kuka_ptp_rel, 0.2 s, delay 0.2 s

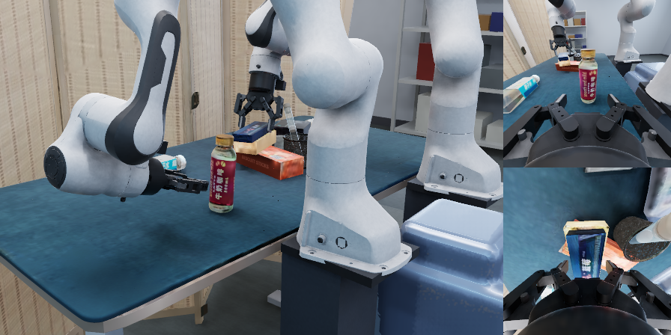R joints 22 16 -6 -129 36 137 13, 486 -52 106, -13 35 -93, -94 -34 0, 78. L joints 14 31 36 -134 -51 83 133, 295 362 96, 7 -94 -33, -100 -6 -4, 85. Camera -563 1081 481, 65 -69 -30, -73 -69 0

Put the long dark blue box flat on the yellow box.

R: PTP_REL {A1 -0.12, A2 -2.05, A3 -1.03, A4 0.26, A5 -1.58, A6 -2.23, A7 1.05}
R: GRIP(84.9)
L: GRIP(85.0)
